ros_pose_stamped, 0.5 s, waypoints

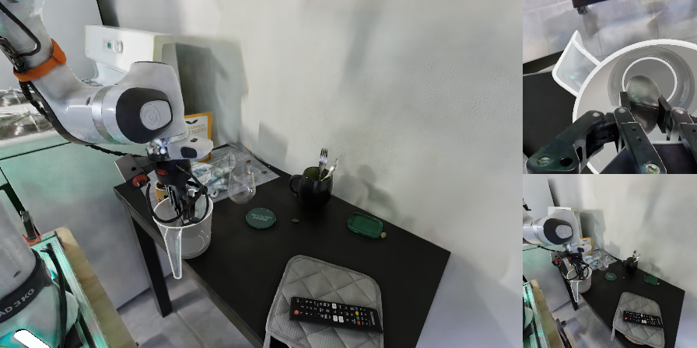R 306 -1 89, -5 -17 -98, 18 97 -18, 29. Camera 102 -438 513, 61 58 -53, 70 -71 3
pose: {position: {x: 0.3062, y: -0.0011, z: 0.0889}, orientation: {x: -0.092, y: -0.992, z: 0.088, w: 0.015}}
gripper: {position: 0.0289}

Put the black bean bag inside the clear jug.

pose: {position: {x: 0.3068, y: -0.0023, z: 0.0738}, orientation: {x: -0.090, y: -0.992, z: 0.084, w: 0.008}}
gripper: {position: 0.0000}
